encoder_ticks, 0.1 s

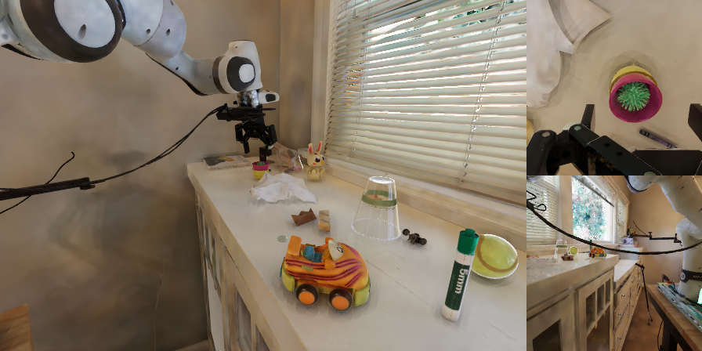R joints 6 38 10 -70 -8 121 5, 774 182 89, 20 5 -98, -23 97 0, 88. Camera 194 -461 263, 66 70 -28, 73 -69 -1
2119,2482,2163,1249,1955,3422,2099,88

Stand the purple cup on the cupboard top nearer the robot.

2121,2499,2160,1237,1951,3467,2104,88
